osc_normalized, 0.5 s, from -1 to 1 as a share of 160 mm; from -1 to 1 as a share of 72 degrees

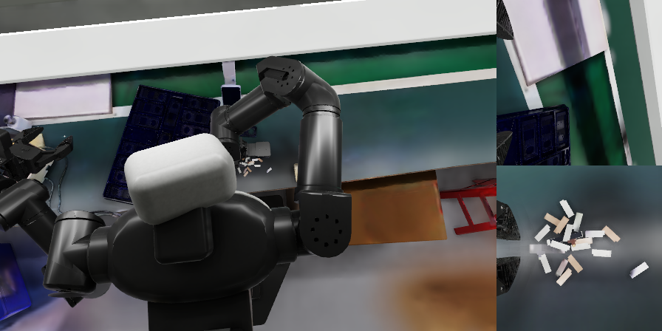R 261 -64 36, 1 1 -100, -100 5 -1, 17. L 376 446 249, 74 -31 -60, -38 -92 1, 92. Camera 15 -100 1197, 20 -2 -98, -11 -99 0

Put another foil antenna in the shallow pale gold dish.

[-0.004, -0.036, -0.055, 0.000, 0.000, -0.001, 0.65, 0.000, 0.000, 0.000, 0.000, 0.000, 0.000, -1.00]
